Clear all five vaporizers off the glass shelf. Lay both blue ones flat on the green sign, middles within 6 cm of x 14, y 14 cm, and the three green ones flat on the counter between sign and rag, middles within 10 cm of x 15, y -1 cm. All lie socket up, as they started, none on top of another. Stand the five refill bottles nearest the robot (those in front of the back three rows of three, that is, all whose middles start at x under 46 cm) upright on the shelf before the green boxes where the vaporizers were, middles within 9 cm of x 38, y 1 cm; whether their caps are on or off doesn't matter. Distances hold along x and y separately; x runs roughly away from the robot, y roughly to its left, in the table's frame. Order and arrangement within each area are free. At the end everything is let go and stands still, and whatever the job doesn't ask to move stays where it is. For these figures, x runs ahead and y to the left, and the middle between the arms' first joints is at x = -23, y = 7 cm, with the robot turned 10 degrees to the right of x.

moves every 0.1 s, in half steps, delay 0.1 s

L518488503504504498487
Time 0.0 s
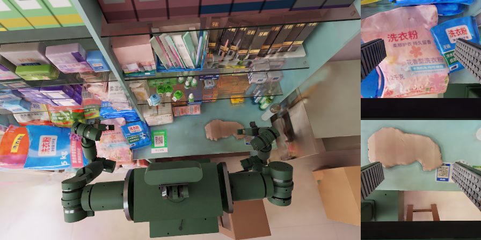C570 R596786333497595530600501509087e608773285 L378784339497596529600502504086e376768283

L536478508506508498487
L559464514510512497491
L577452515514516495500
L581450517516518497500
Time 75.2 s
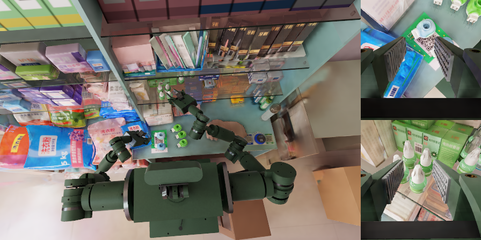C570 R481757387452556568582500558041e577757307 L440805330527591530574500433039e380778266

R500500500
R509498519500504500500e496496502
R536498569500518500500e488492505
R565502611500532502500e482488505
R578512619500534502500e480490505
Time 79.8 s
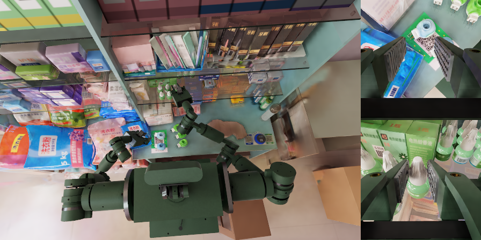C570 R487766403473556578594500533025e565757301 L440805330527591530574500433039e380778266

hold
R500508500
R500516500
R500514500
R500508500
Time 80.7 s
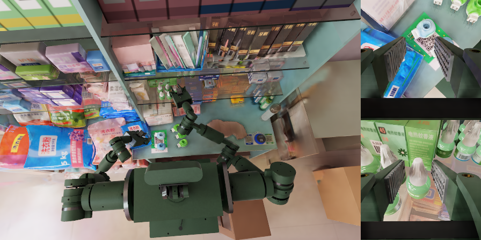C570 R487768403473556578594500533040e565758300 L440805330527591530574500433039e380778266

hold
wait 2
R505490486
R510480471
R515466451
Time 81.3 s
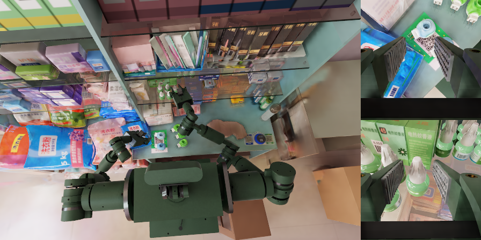C570 R488767401473556578594500533041e566758300 L440805330527591530574500433039e380778266

R522456435
R521452431e504506494
R521452431e500502496
R518460445
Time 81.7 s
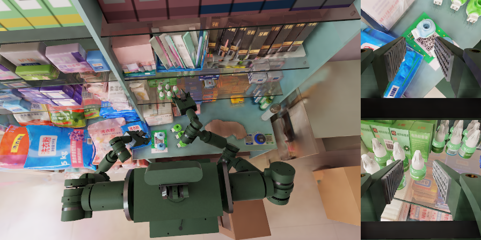C570 R493758387473556578595500533041e566760297 L440805330527591530574500433039e380778266

R511468457
R505484478
R500496496
hold
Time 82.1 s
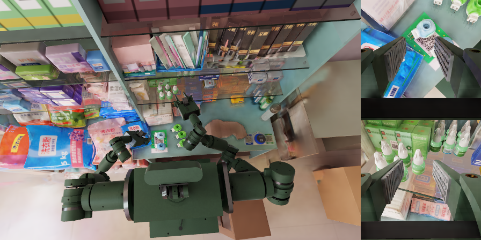C570 R495752380473556578594500533041e565760296 L440805330527591530574500433039e380778266

hold
hold
hold
hold
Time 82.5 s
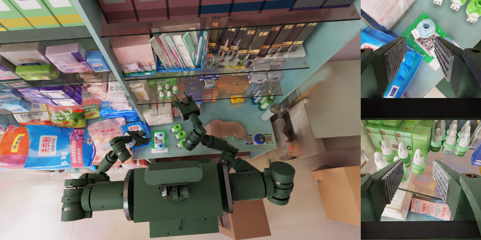C570 R495752380473556578594500533041e565760296 L440805330527591530574500433039e380778266

hold
hold
hold
hold
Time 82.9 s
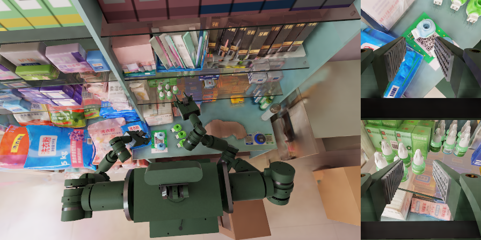C570 R495752380473556578594500533041e565760296 L440805330527591530574500433039e380778266

hold
hold
hold
hold
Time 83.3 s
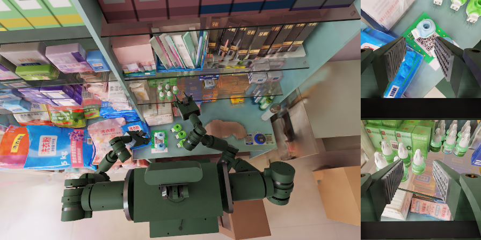C570 R495752380473556578594500533041e565760296 L440805330527591530574500433039e380778266

done
